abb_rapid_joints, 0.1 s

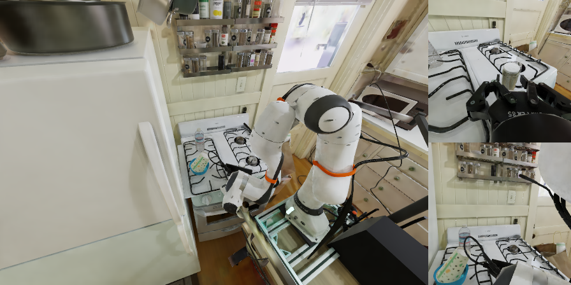R joints 32 19 30 -149 -73 99 -12, 332 167 54, 67 -65 -35, -70 -72 0, 59. Camera -121 582 799, 67 -33 -67, -44 -90 1
MoveAbsJ [31.9,18.7,30.1,-148.6,-73.3,98.7,-12.4], vmax, fine, tool0;
g_MoveTo 59.5;

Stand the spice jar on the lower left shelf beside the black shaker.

MoveAbsJ [31.9,18.8,30.1,-148.6,-73.3,98.7,-12.4], vmax, fine, tool0;
g_MoveTo 55.6;
